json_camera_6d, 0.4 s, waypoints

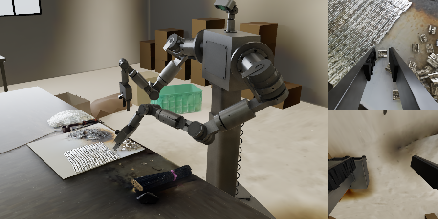R -267 -17 2401, 0 94 35, -36 -33 87, 96. L -267 208 1911, -54 70 47, 34 -33 88, 21. Camera 877, 0 -94 -34
{"right": {"position": [-0.267, -0.017, 2.401], "rotation": [-0.932, 0.130, -0.339, -0.363, -0.325, 0.873], "gripper": 0.096}, "left": {"position": [-0.267, 0.208, 1.911], "rotation": [-0.772, -0.633, 0.063, 0.344, -0.331, 0.879], "gripper": 0.021}}

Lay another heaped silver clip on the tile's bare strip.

{"right": {"position": [-0.267, -0.017, 2.401], "rotation": [-0.932, 0.130, -0.339, -0.363, -0.325, 0.873], "gripper": 0.096}, "left": {"position": [-0.183, 0.219, 1.853], "rotation": [-0.950, -0.305, 0.072, 0.191, -0.383, 0.904], "gripper": 0.021}}
